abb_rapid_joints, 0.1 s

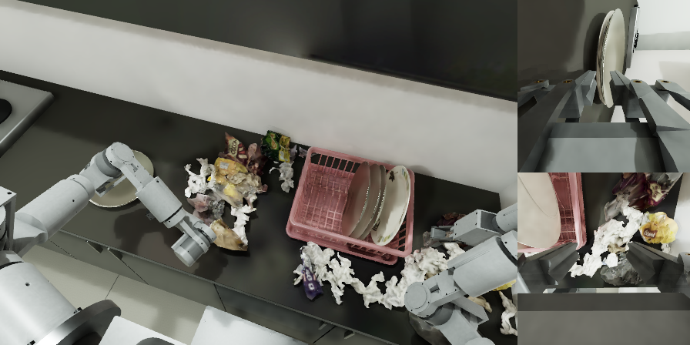R joints 147 -101 -51 -112 -46 139 -42, 446 -372 212, 15 0 -99, 1 -100 0, 67. L joints 30 70 27 -94 -54 119 87, 392 537 45, 29 88 -38, 12 36 92, 21. Camera 15 -10 981, 53 18 -83, 33 -94 0
T_ROB_R: MoveAbsJ [146.9,-100.8,-51.5,-111.5,-46.2,139.0,-41.5], vmax, fine, tool0;
T_ROB_R: g_MoveTo 66.7;
T_ROB_L: MoveAbsJ [30.4,70.2,26.6,-94.3,-53.6,119.1,86.7], vmax, fine, tool0;
T_ROB_L: g_MoveTo 20.6;

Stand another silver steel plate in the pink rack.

T_ROB_R: MoveAbsJ [147.3,-100.7,-51.6,-111.5,-46.3,139.1,-41.5], vmax, fine, tool0;
T_ROB_R: g_MoveTo 68.4;
T_ROB_L: MoveAbsJ [30.3,69.1,26.6,-95.1,-53.0,118.3,87.0], vmax, fine, tool0;
T_ROB_L: g_MoveTo 0.0;
